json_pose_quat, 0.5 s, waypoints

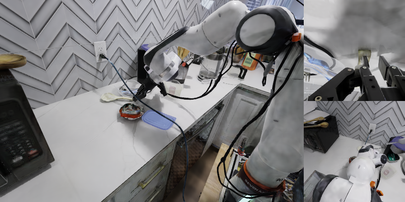R 666 -47 27, 47 40 -78, -63 78 2, 23. Camera 163 511 504, 47 -69 -55, -80 -60 7
{"arm": {"position": [0.666, -0.047, 0.027], "rotation": [0.306, -0.314, 0.891, 0.118], "gripper": 0.023}}

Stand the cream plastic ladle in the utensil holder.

{"arm": {"position": [0.677, -0.050, 0.030], "rotation": [0.305, -0.314, 0.893, 0.108], "gripper": 0.035}}
